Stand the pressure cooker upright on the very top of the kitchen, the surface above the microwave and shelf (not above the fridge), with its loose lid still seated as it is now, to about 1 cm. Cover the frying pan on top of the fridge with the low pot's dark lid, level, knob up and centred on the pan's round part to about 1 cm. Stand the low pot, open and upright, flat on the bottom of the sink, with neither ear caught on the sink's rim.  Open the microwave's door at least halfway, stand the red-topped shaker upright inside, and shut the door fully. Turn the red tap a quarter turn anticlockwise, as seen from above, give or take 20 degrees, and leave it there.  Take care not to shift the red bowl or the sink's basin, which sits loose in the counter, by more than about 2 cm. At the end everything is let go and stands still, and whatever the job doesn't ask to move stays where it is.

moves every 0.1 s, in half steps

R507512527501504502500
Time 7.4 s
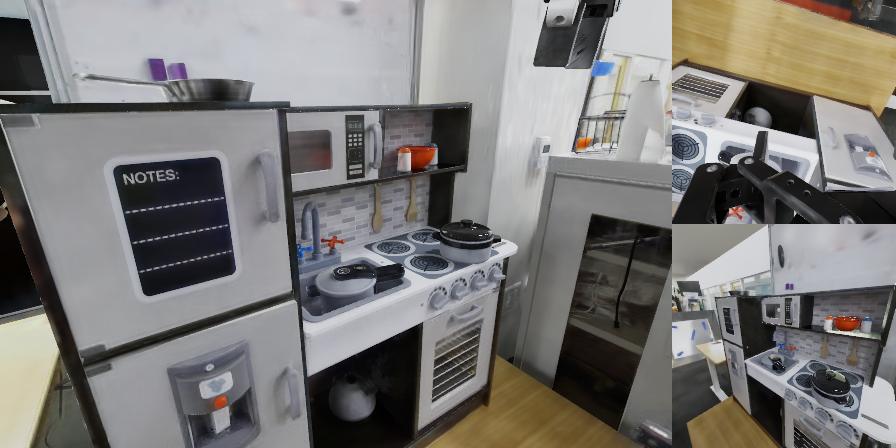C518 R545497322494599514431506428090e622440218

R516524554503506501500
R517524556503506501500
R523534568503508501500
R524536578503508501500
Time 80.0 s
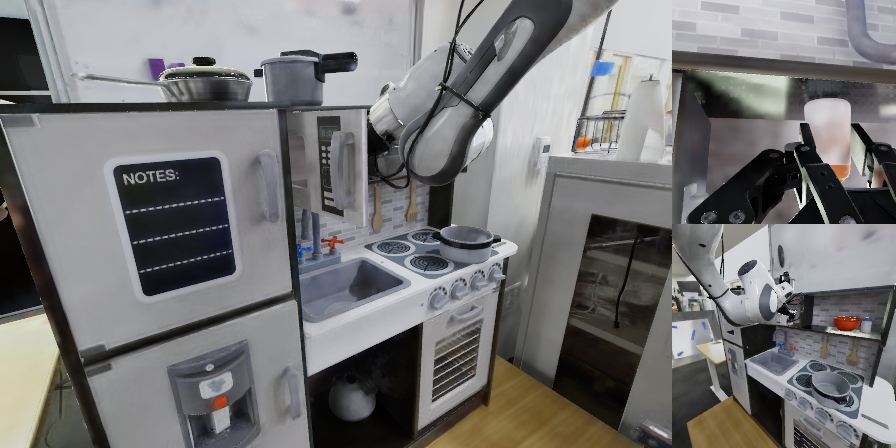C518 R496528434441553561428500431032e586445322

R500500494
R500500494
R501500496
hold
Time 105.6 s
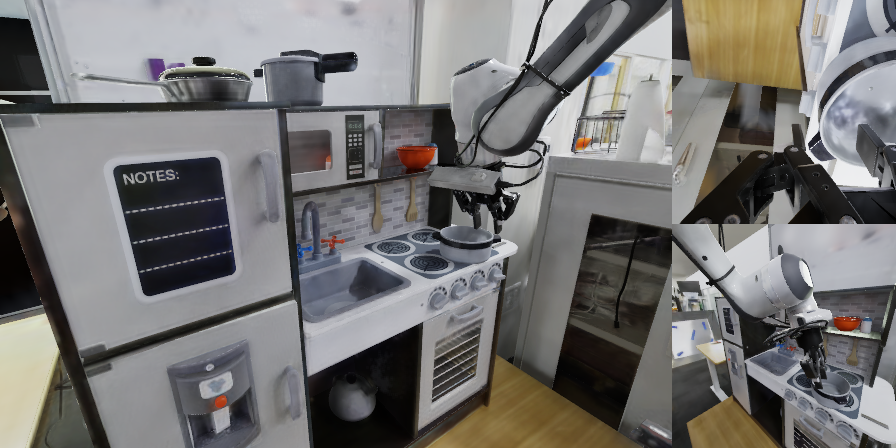C518 R584564426527594521438501579044e606443318

hold
hold
hold
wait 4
R502516506
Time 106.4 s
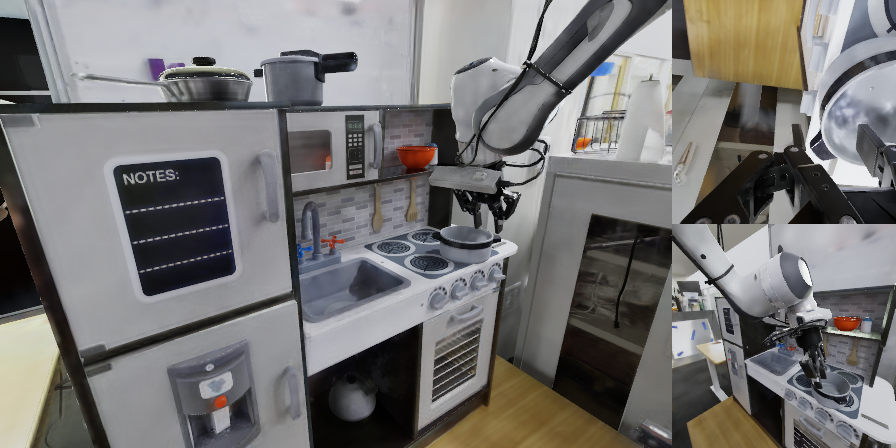C518 R584564425527594521438501579044e606443318

R505530509
R510546511
R511554515
R511556520
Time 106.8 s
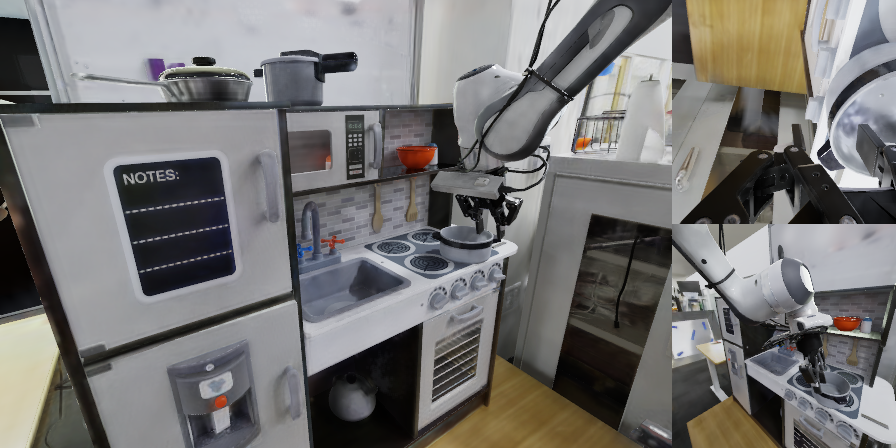C518 R585567424527595519439501579044e607444319

R508550525
R507542527
R504534530506500498500
R504530532506500498500
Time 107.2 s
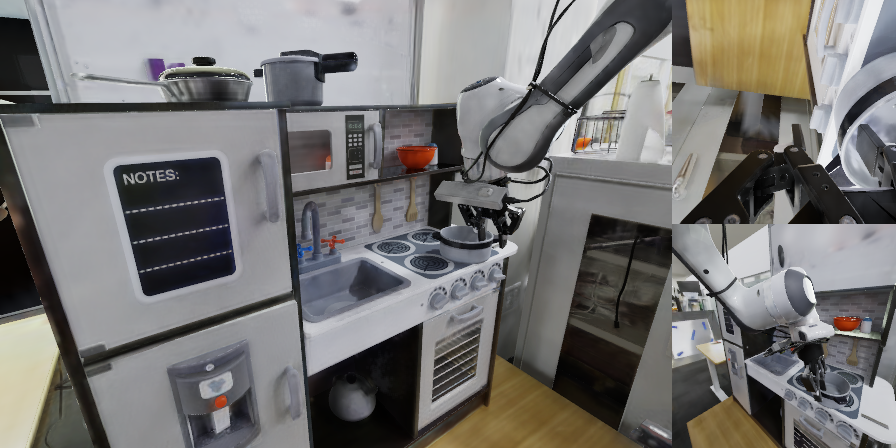C518 R586573424525595518438502578044e608447321

R503530533507502496500
R502526531507500496500
R501526529507500496500
R501524529506502498500
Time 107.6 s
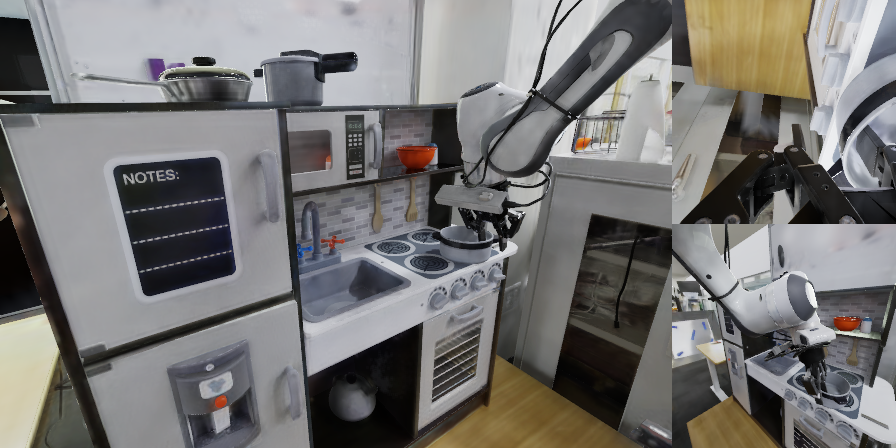C518 R587574425526595518438502578044e609448322

R501522529506502498500
R499518530506502498500
R499516528508502497500
R498516526508500497500
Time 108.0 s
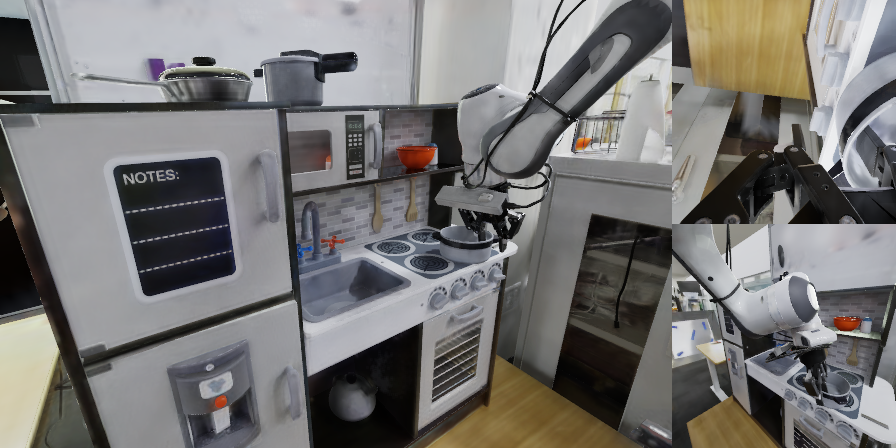C518 R587575425525595518438501579044e609449322

R498514524507500496500
R499516523505500496500
R498514520
R497510516
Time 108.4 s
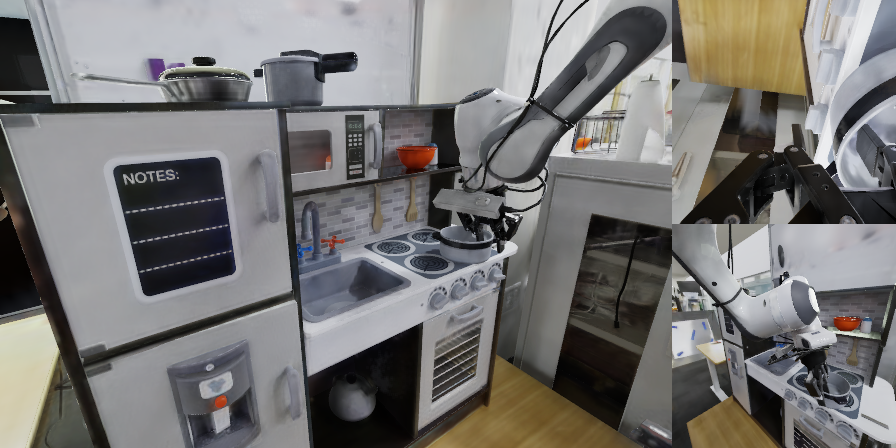C518 R587577427527594520438501578044e608450324

R499506511
R502500506
hold
R501496497
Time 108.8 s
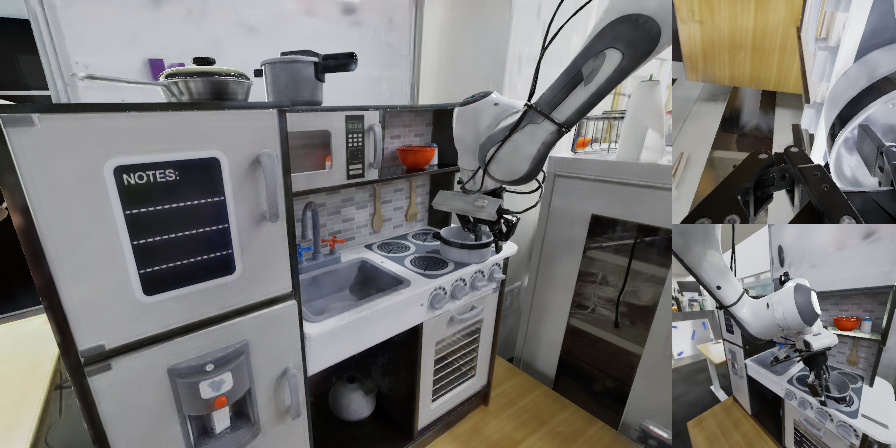C518 R587577429527594521438500579044e608451325

R501498496
R501498496
R501498496
R501498496
R501498496
R501498496
R501498496
R501498496
R501498496
R501498496
R501498496
R501498496
R501498496
R501498496
R501496497
R501496497
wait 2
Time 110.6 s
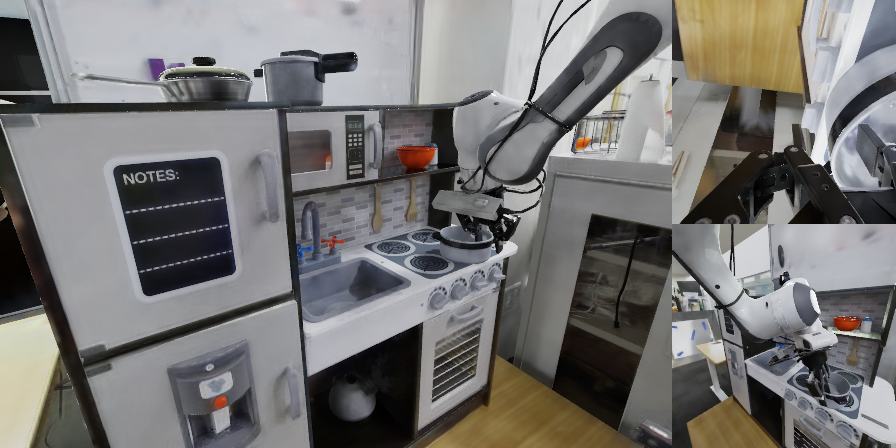C518 R587577428527594521438501578044e608451324

hold
hold
hold
R500502500500502500460
R500500500500500500460
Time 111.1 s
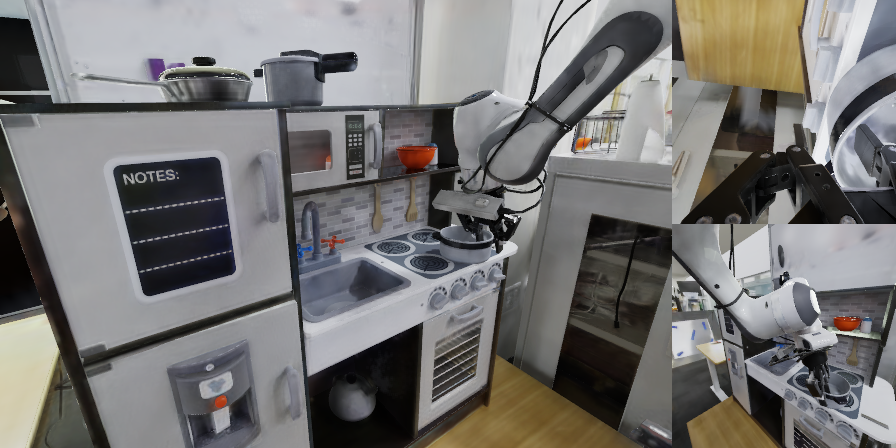C518 R587577428527594521438501579036e608451324

R498500501500500500460
R498500501500500500469
R498500501500500500479
R498500501500500500489
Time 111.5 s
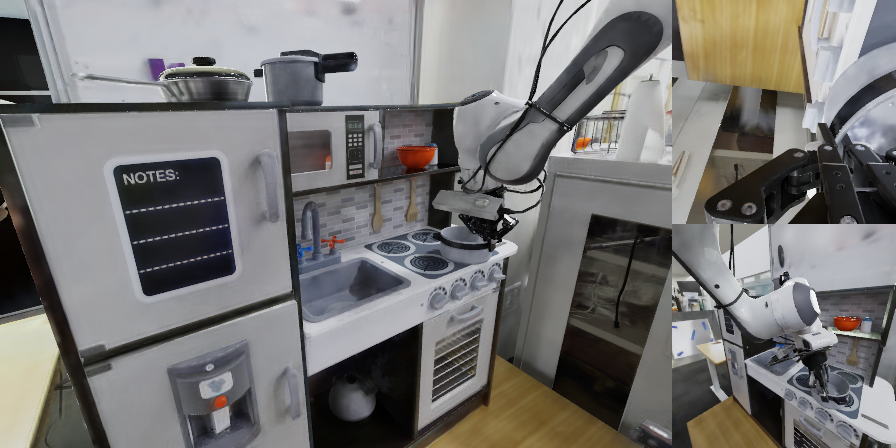C518 R587577428527594521438501578006e608451324

R498500501500500500494
R498500501500500500494
R498500501500500500494
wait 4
R480488498502492499494
R458476495502484499494
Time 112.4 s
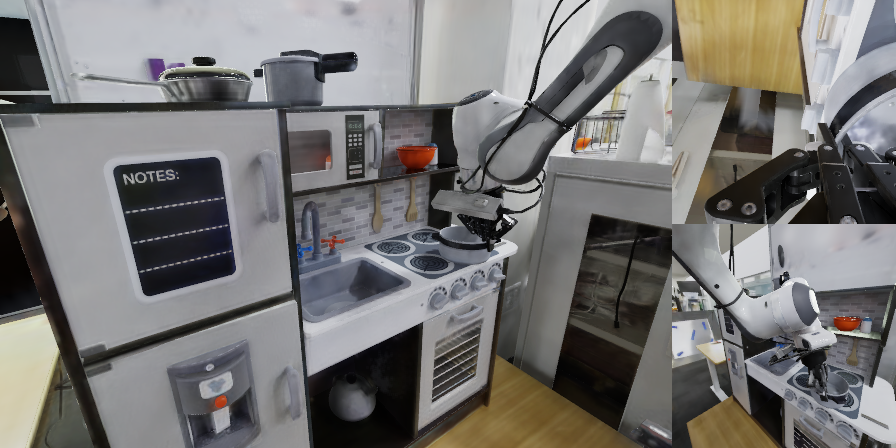C518 R585577428527594521437501578006e608450324

R434470491504474499494
R422468486504466499494
R425470485505466496494
R422478482505464496494
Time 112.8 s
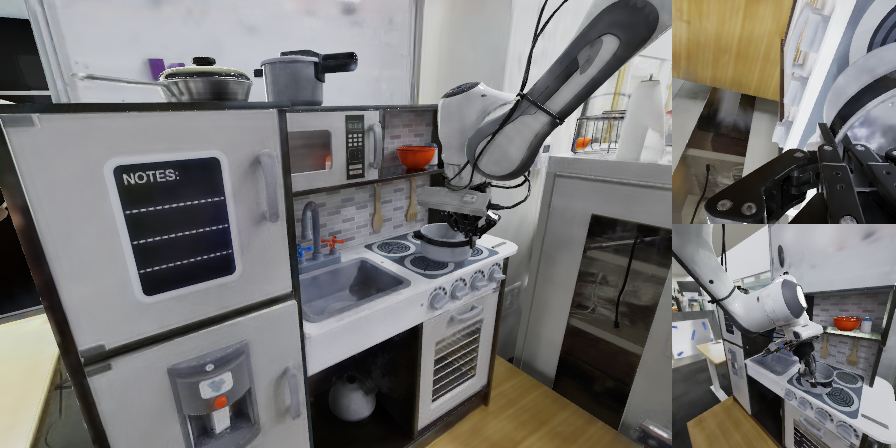C518 R575574426523594524428500570006e606448323

R420484481505464496494
R420488482505464496494
R418490483505464496494e463482491
R416490484507462496494e461484492
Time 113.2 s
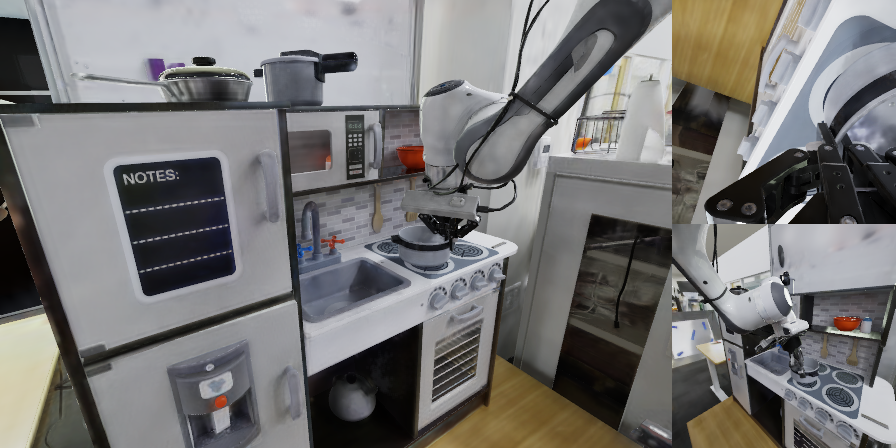C518 R561573423519594529417499556006e603447322

R421488484507464496494
R422488486507464496494
R422488486507464496494
R422488488508464497494
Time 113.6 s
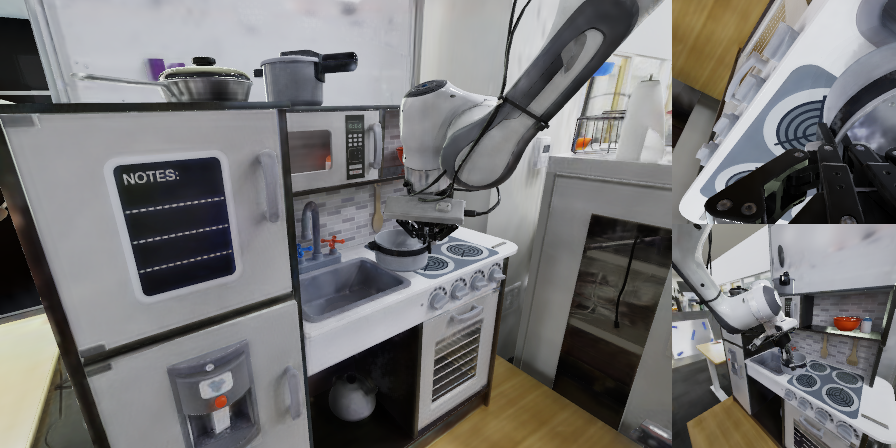C518 R546573419514593534408499539006e598446322

R418488487508464497494
R413488487508464497494
R416488488508464497494
R413492487506462498494
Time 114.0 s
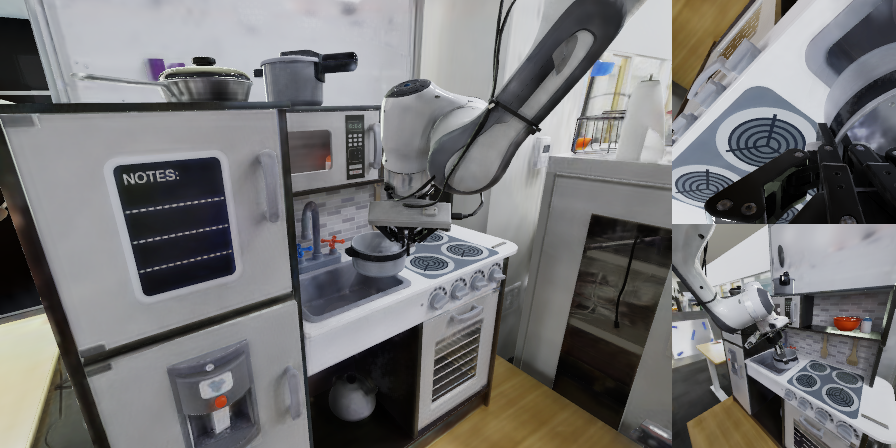C518 R535572416509592538403500525006e595446322

R411496487504460499494e468504504
R421498491502464499494e470506506
R423508490497462499494
R422518488494458500494
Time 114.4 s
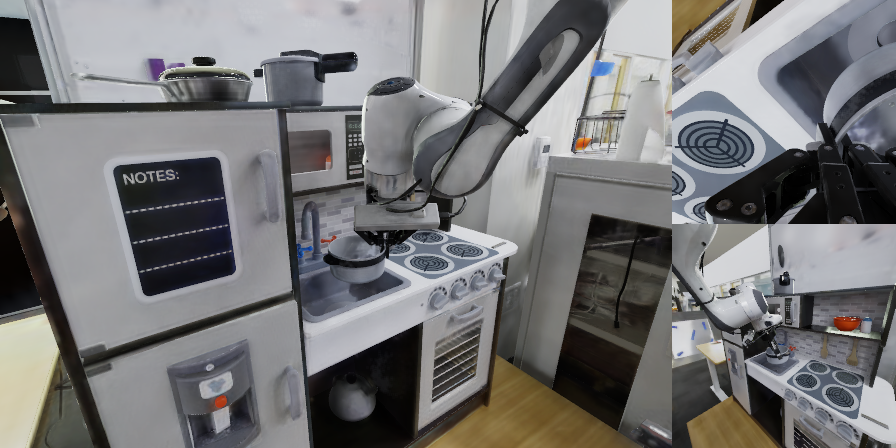C518 R521572411503592539400501504006e591446323

R432538491490460501494
R437554496486466503494
R454570507489478504494
R465576514494488506494
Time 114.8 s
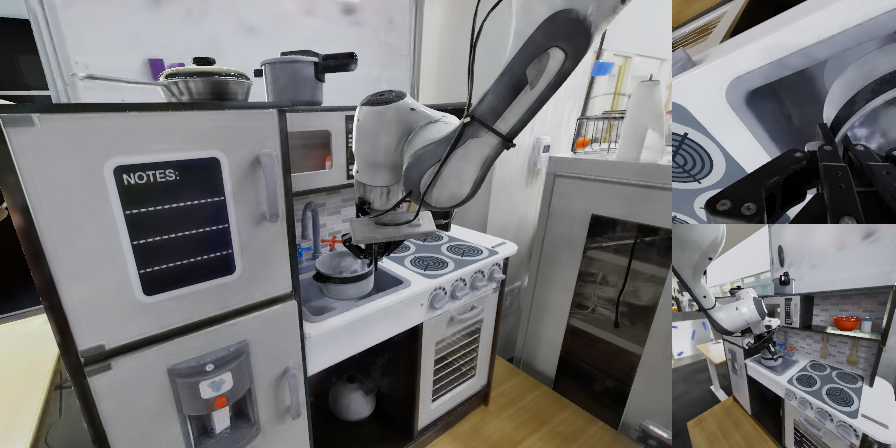C518 R515578407498594534401502488006e590450326

R475562519497494505494
R482556523501496504494
R485548526
R486544528
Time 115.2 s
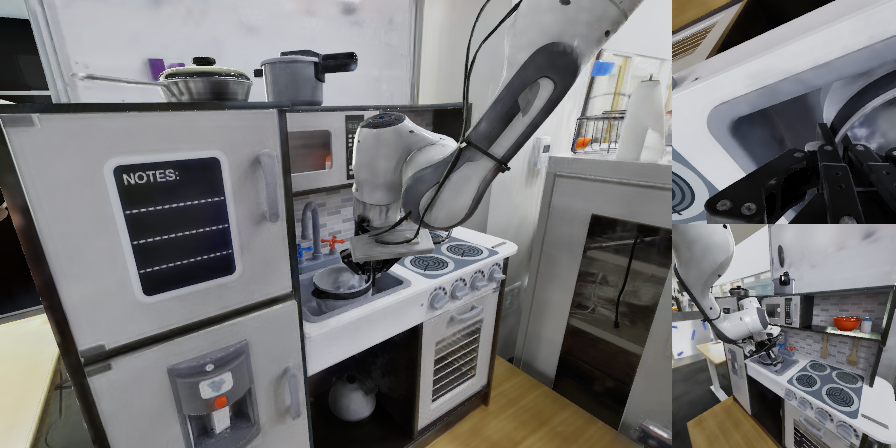C518 R514586407497595532401501486006e589455330

R485538526
R487534523
R487530523
R487528523
